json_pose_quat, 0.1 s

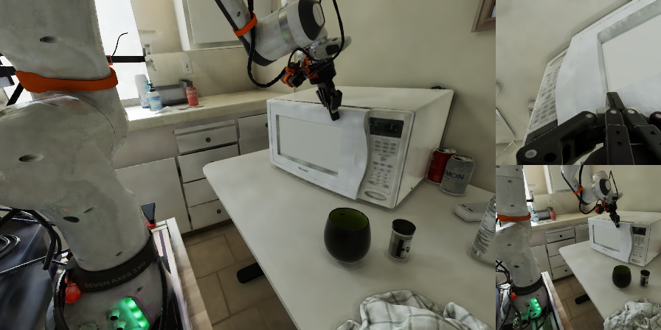R 616 139 288, 32 -13 -94, 34 94 -1, 0. Camera 92 -384 468, 36 84 -42, 90 -43 -9
{"arm": {"position": [0.616, 0.139, 0.288], "rotation": [0.170, 0.170, 0.970, -0.037], "gripper": 0.000}}

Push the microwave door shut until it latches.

{"arm": {"position": [0.645, 0.150, 0.285], "rotation": [0.168, 0.172, 0.970, -0.030]}}
